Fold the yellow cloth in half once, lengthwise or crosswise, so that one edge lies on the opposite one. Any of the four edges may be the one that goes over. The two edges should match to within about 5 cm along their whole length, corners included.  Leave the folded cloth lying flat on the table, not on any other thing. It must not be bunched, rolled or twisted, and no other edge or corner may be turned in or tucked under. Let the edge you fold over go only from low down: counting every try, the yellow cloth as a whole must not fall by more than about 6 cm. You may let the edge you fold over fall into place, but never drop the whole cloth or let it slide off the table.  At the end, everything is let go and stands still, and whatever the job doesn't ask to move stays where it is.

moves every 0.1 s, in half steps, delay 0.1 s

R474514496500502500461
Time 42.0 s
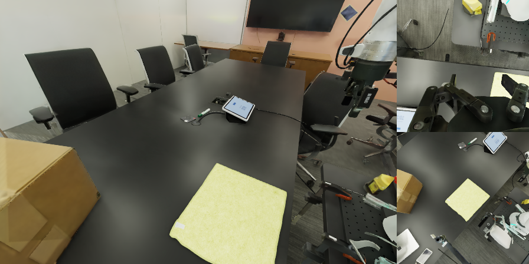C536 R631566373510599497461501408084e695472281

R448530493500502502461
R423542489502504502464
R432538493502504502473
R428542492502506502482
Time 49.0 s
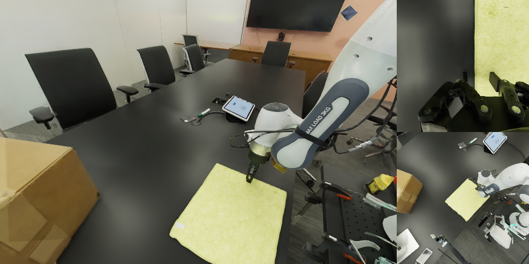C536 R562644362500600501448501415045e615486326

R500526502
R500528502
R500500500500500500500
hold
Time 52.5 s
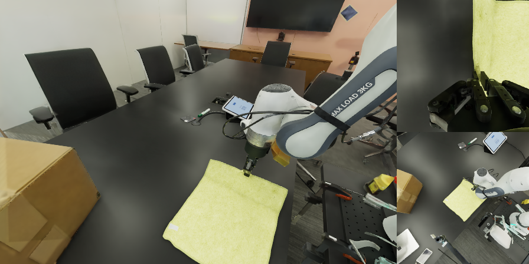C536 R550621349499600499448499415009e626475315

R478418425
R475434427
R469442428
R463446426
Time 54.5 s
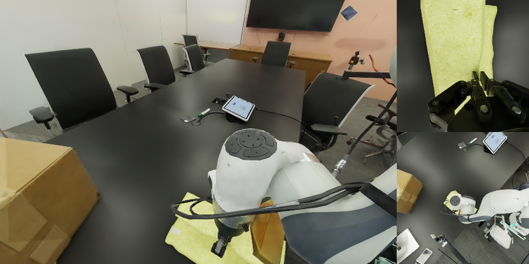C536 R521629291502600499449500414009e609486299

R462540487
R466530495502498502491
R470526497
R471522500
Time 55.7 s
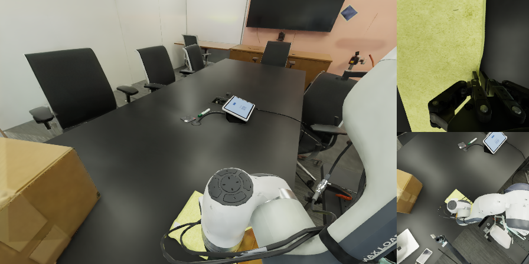C536 R517642287503600498449500414009e600496297

R481488504
R483488504
R483488504
R483488504
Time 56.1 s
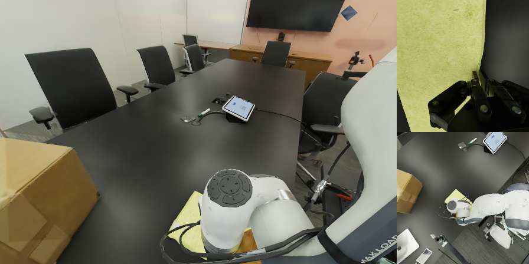C536 R517642287502600498449500414009e599496297

R485488505
R489490504
R495494503
R500496502
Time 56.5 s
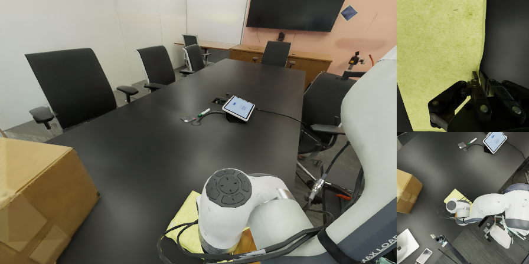C536 R515641287501600499450500414009e599496297

R502498502
R503498503
R503498503
R503498503
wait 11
R502498500500500500522
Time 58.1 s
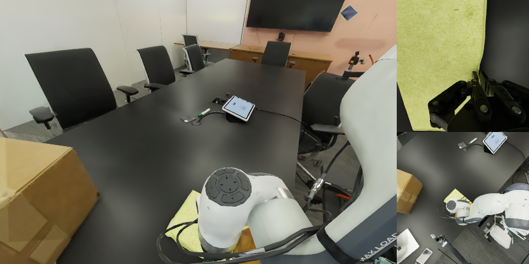C536 R515641287501600499450500414009e599496297

R502498500500500500522
R502498500500500500521
R502498500500500500513
hold
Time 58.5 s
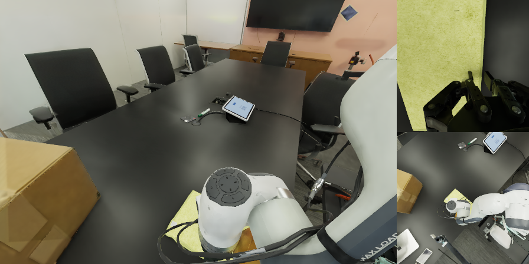C536 R515641287501600499450500414031e599496297

hold
hold
hold
hold
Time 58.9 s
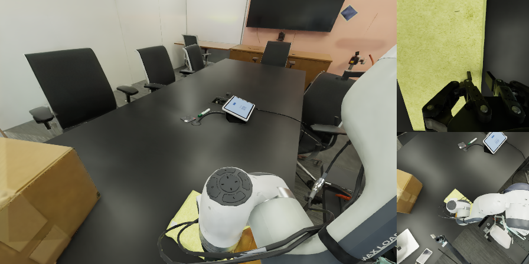C536 R515641287501600499450500414031e600496297

hold
hold
hold
R501454504500500500540
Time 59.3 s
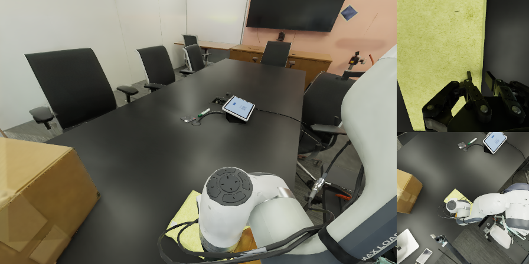C536 R515641287501600499449500414032e601494297

R504406509500500500540
R514366520500500500540
R526342530500500498540
R541338544498498498534
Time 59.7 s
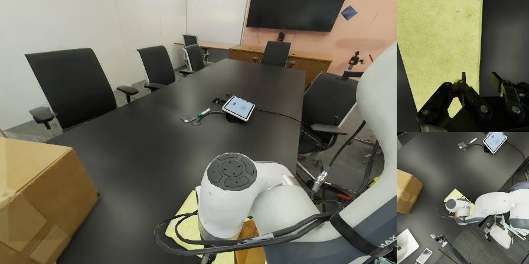C536 R514624291499600500448500414062e608487299

R552346553499498496526
R560358562497496495518
R565368568497496495509
R551410546495496497500
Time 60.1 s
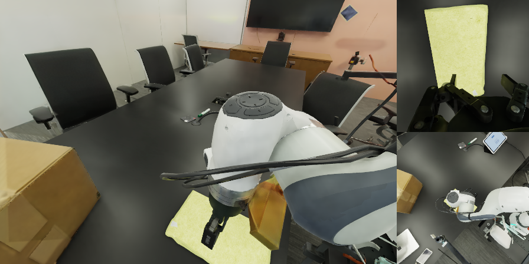C536 R519605300500600501448501414084e620477301

R536448520495496497500
R523482499495496497500
R513502489495496497500
R507506487495496497500
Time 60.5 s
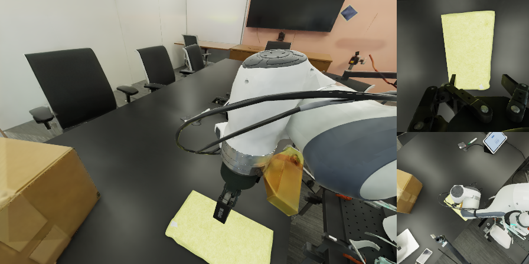C536 R524598304500600502448501414084e627473302

R501504488495496497500
R498500489
R496500491
R495500495
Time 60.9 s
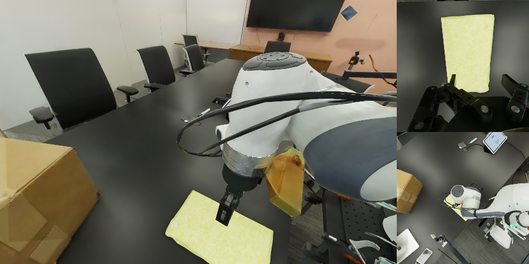C536 R525599303501600499450500414084e627473302

R494498499
R494498501
R493500503
R495502503
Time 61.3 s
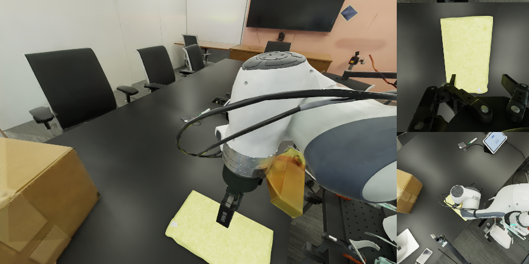C536 R524598302501600499450500413084e627473302

R495504503
R498504502
R498504502
hold
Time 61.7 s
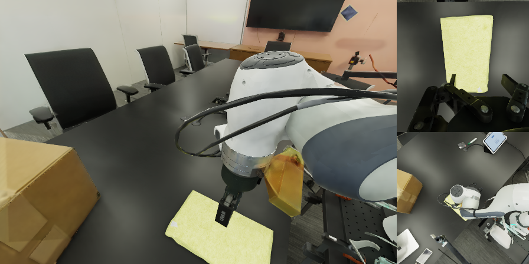C536 R524598302501600499450500413084e627473302

hold
hold
hold
hold
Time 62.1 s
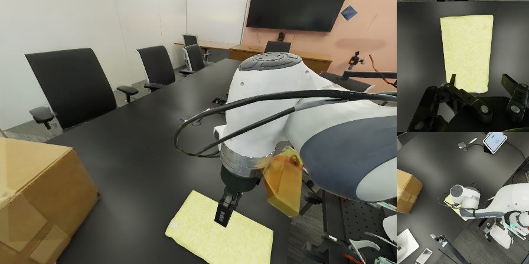C536 R524599302501600499450500413084e626473302

hold
hold
hold
hold
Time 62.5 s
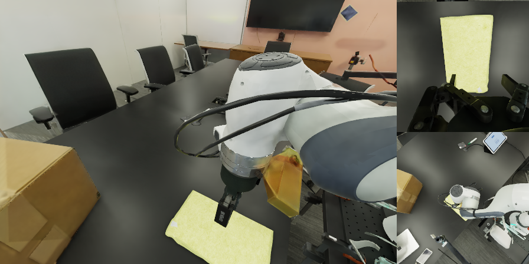C536 R524599302501600499450500413084e626473302

hold
hold
hold
hold
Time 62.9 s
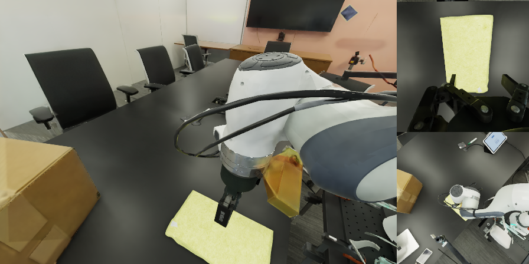C536 R524599302501600499450500413084e626473302

hold
hold
hold
hold
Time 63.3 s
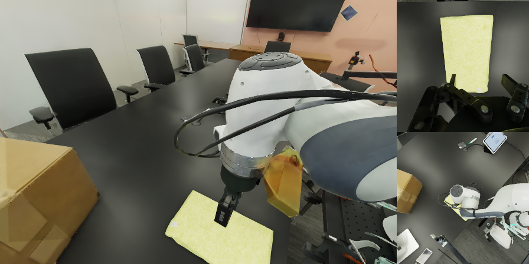C536 R524599302501600499450500413084e626473302

done
